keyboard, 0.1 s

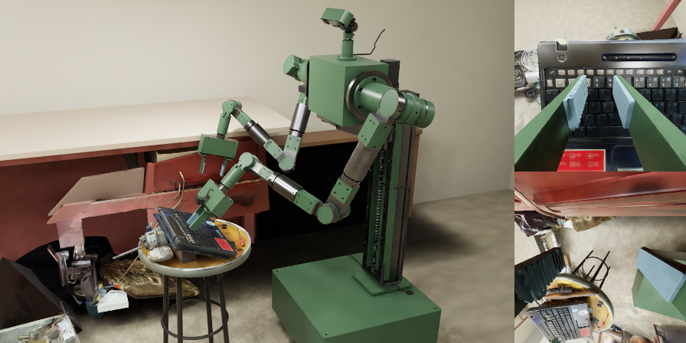R -192 781 2140, -26 96 -10, 89 28 36, 86. L -217 791 1651, -65 72 -26, -39 -2 92, 31. Camera 909, 0 34 94, 100 0 0

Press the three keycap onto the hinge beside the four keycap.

L> d15 f2 w13 i1 l1
